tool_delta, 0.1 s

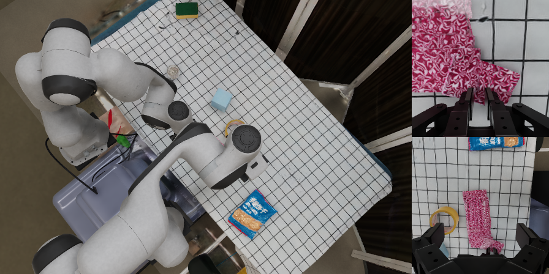R 96 1028 175, 0 100 3, -77 2 -64, 85. L -88 1321 330, 0 100 0, -79 0 -62, 15. Camera 1345, 0 97 23, 100 0 0

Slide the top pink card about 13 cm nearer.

L503526503500500500499
